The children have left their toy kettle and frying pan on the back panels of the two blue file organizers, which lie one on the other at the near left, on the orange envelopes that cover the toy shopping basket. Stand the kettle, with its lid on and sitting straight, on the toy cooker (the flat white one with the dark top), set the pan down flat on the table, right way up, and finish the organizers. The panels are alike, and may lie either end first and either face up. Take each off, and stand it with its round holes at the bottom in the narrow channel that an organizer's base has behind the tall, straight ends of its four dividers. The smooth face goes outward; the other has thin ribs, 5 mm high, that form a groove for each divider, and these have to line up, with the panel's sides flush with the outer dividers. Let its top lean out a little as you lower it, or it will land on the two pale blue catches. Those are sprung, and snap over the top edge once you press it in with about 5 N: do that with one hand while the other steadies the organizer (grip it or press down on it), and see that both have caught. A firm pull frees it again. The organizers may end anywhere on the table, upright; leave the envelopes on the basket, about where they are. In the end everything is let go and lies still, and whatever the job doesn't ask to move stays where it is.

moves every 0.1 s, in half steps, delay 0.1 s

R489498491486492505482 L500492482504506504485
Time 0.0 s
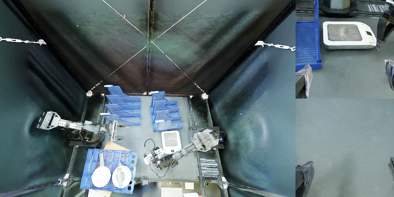C564 R512766267474587542588504547070 L474736298599513496498488401070

R480494484471484511482 L500484464509512507485
R469484475456476521490 L500468442513522509491
R463470472448474527500 L501456432513526509500
R460468464447474533500 L498448424515530511500
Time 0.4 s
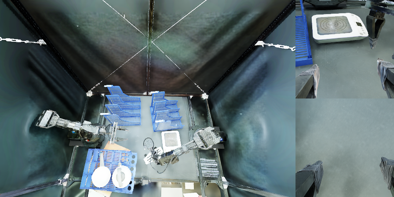C564 R509767264465591523582517555053 L473735291597520489490494401056

R462468462447476537500 L498446420515532513500
R465466455450478541500 L494442416516536515500
R470466457454482545500 L490442417516536515500
R473464454461490548500 L488438419516540515500
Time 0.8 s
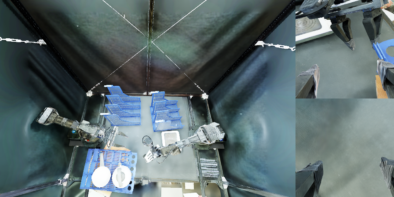C564 R504765258446584490565549558053 L472729278591532472470502405056

R475462454467498552500 L486438419513544513500
R479458450477506553500 L486438417508546515500
R484454445483512554500 L483440415506546518500
R488452439491522551500 L484440419506548516500
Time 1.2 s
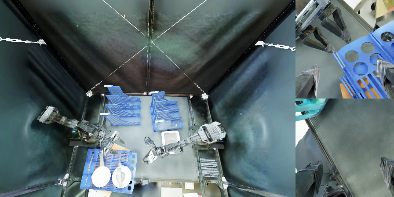C564 R500761251425562476545574551053 L469721264577545454445508417056

R492456440497528547500 L482440423507550513500
R498458442504534542500 L483444427505550512500
R500458444508538539500 L485444433503550510500
R502448440512542539500 L488446439501550510500
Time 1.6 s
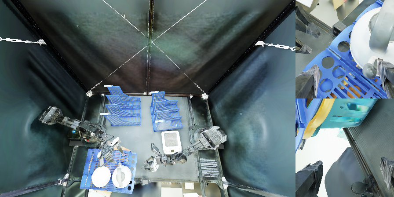C564 R498753241408538490530584546053 L465715251554555436421506438056

R504440437514544539500 L488446445501548508500
R512438439515542533500 L489450455499542506500
R516440442513542529500 L490454459498540504500
R515448450510536523500 L493460471498532504500
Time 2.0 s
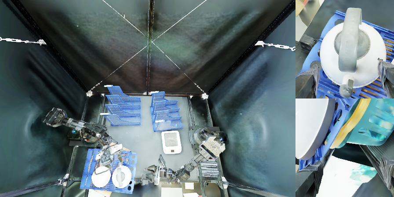C564 R499745231403519517525584548053 L462709241530560426407501464056

R514456460508530519500 L496464476496524502500
R508470477503516514500 L499470488496512498500
R505480485501506508500 L504476496496506496500
R501486492 L504476500496502496500
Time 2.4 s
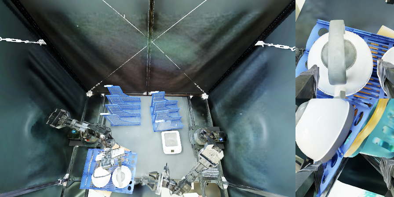C564 R501740226406509532524584548053 L461707238517561423403498477056

R501488492 L502478500
R501488492 L504476502495500494500
R499488492 L504478502496498496500
R499490492 L502482500
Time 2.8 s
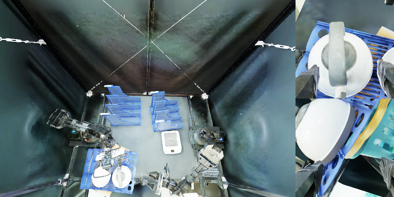C564 R501740226406508533524584548053 L461706238517561422403498477056

R501494492 L500488500
R504498496 L500492500
R502498496 L498494500
L498496500
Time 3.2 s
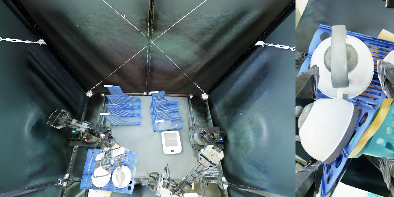C564 R501739225406508533523585548053 L462705238518560422403499477056

hold
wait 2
L513524489494502503500
L522542478490504505500
L524548481491504507500
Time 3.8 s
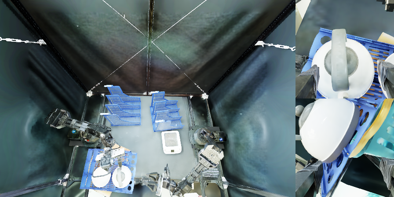C564 R501739225406507532523585548053 L462704236518557420402499478056

L518546478495502507500
L514544475
L509542471
L499534474
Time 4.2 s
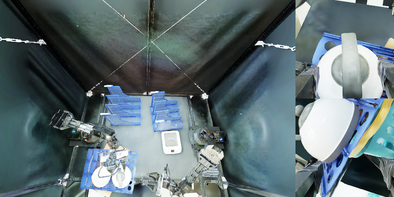C564 R501739225406507532523585548053 L466709233517554418403497478056

L498530476
L496530478
L498530478
L496528478
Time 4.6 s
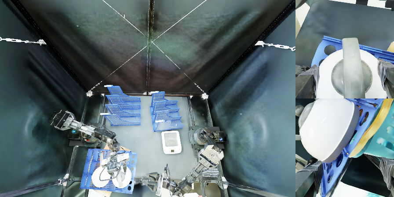C564 R501739225406507532523585548053 L467712230517554418403497478056

L496528478
L494528480
L494526482
L493522489
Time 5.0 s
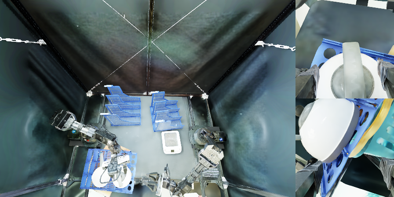C564 R501739225406507532523585548053 L468713227517554418403497478056

L493520491
L493520493502504504460
L493520493502504504460
L491518495502504504460
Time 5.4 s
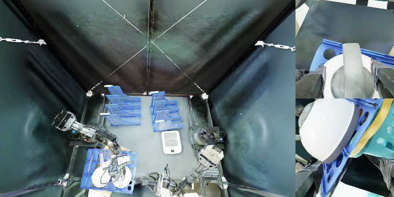C564 R501739225406507532523585548053 L468714227517554418403496478032

L491516495502504504477
L493514495500502504481
L496514496500502504481
L496512498502500502481
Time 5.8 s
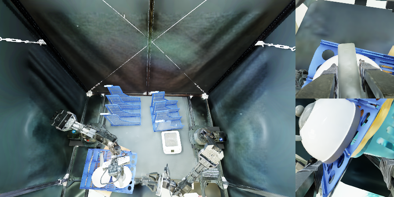C564 R501739225406507532523585548053 L467715226516554417402496479020

L496510500
L496506500
L498506500
L496506502
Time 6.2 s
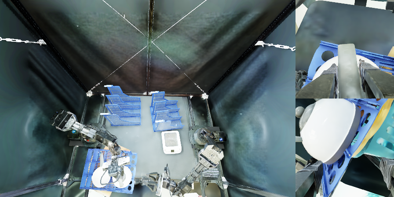C564 R501739225406507532523585548053 L467715226516554417402496479020

L496506502
L496506502
L496504500
L496506500
L498504500
L496504500
L496504500
L496504500
L498504502
L496504500
L498504502
L500480504
L502454504
L507436507
L517422508
L536430519501486492490
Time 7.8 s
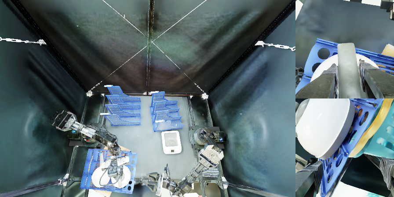C564 R501739225406507532523585548053 L466711226513557419402494480020

L551444531505476489490
L569454545505464489490
L578456553505456487490
L586462558501452490490
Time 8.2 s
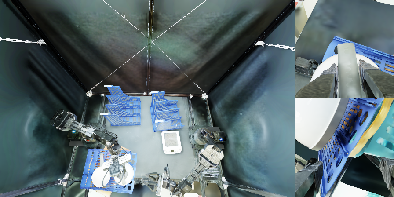C564 R501739225406507532523585548053 L473706231524561424406495467019

L586462558499452488490
L562464542497468490490
L564468540497468490490
L575472545497462492490
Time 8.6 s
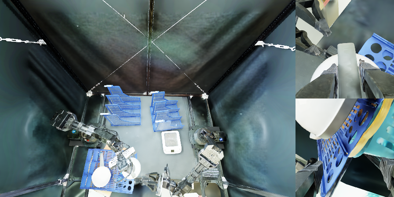C564 R501739225406507532523585548053 L484705238541562433416497446019

L564472540497468490490
L569474543499468490490
L577478545497464490490
L568478539497468490490
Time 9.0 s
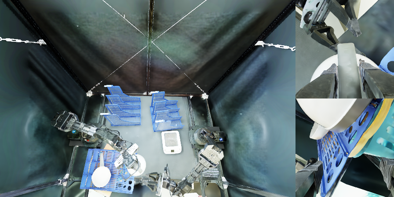C564 R501739225406507532523585548053 L493706243553563442427498431019

L571478543499468490490
L577482547499464490490
L571478545499468490490
L573482547499468490490
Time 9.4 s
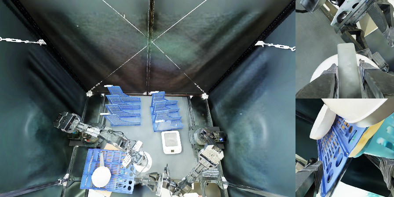C564 R501739225406507532523585548053 L504709248562563454442498419019

L579484550499466490490
L575484549499468488490
L575486551499468488490
L578486557501466488490
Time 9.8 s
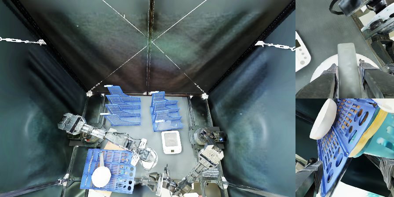C564 R501739225406507532523585548053 L515713254570563466458498409019

L576484555501468488490
L574486557501470488490
L576488559499468490490
L574488557501468490490
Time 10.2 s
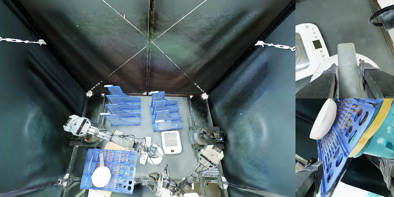C564 R501739225406507532523585548053 L526717260575563480475499403019

L574490559501468490490
L574490559503468488490
L568490559501468488490
L566490562503468490490
